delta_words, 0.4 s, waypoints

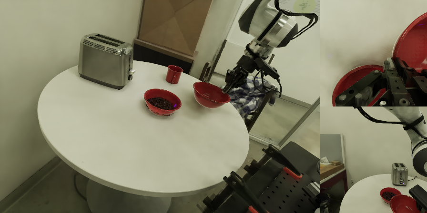R 368 300 672, -29 95 -13, -88 -32 -35, 7. Camera 433, 13 55 83, 97 -23 0

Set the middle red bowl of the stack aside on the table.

R left 42 down 5 near 110 tipaway 1 ccw 14 tipright 1 close 7
